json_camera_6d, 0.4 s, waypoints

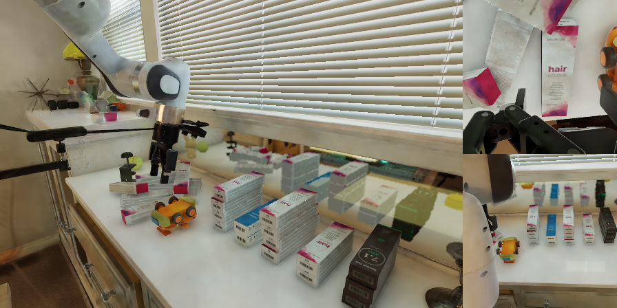R -219 75 769, -19 97 12, 60 22 -77, 79. Camera 388, -2 -96 -28
{"arm": {"position": [-0.219, 0.075, 0.769], "rotation": [0.780, 0.075, 0.622, 0.596, 0.216, -0.773], "gripper": 0.079}}

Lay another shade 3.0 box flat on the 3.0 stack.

{"arm": {"position": [-0.231, 0.155, 0.778], "rotation": [0.783, 0.072, 0.618, 0.594, 0.206, -0.777], "gripper": 0.074}}
